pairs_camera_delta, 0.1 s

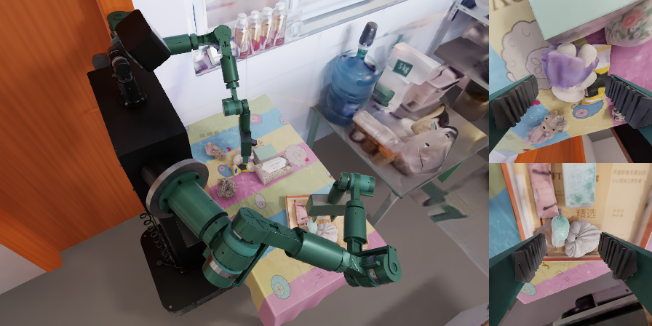R 299 211 1209, 0 53 85, 100 -3 1, 62. L 0 -42 1465, -1 61 79, 8 79 -61, 79. Camera 1230, 0 -58 -81

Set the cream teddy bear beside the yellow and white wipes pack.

R: position x=+2 y=+4 z=-1 rotation rx=-0.2 ry=+0.2 rz=+0.2 grip=+1 | L: position x=+0 y=+3 z=+4 rotation rx=+0.1 ry=+0.3 rz=+0.0 grip=+1
